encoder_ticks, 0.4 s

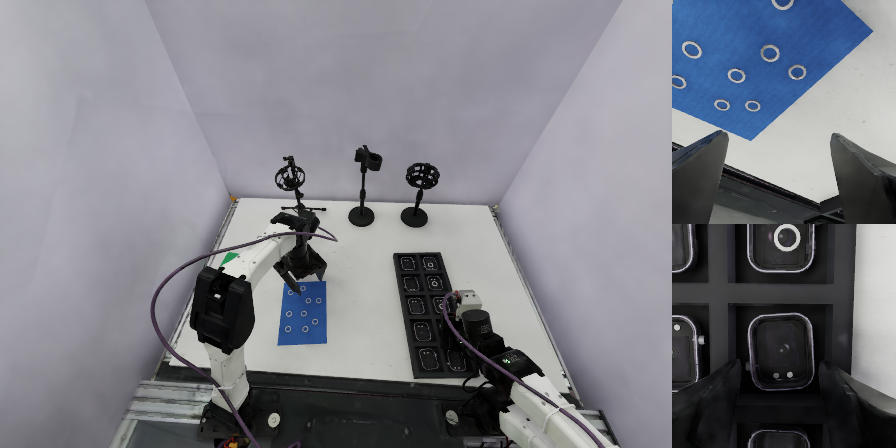R joints 16 39 14 -22 11 12, 203 -271 34, 70 1 -71, 1 -100 0, 52. L joints -23 113 96 -73 -3 -62, 327 147 105, 4 5 -100, 63 -78 -1, 70. Camera -77 43 832, 66 2 -75, 0 -100 -3
2228,2489,2204,1794,2169,2185,52,1789,3329,3143,1221,2014,1347,70

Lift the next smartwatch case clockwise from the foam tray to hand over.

2228,2491,2199,1798,2169,2185,48,1789,3329,3143,1221,2014,1347,70
